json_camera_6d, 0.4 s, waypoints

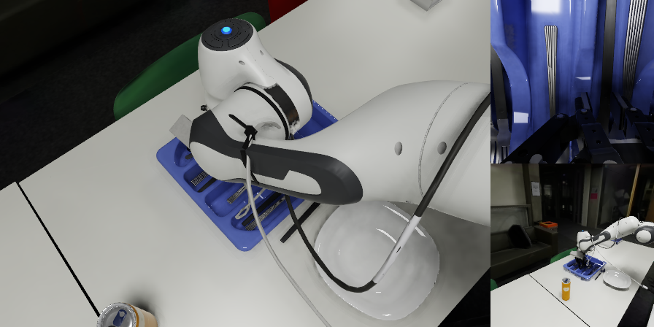R -16 -9 790, 2 47 88, -71 -61 34, 26. Camera 728, 0 -45 -89
{"arm": {"position": [-0.016, -0.009, 0.790], "rotation": [-0.700, 0.639, -0.320, -0.714, -0.612, 0.340], "gripper": 0.026}}

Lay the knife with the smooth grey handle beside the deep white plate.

{"arm": {"position": [-0.020, -0.009, 0.800], "rotation": [-0.699, 0.640, -0.318, -0.715, -0.623, 0.319], "gripper": 0.026}}
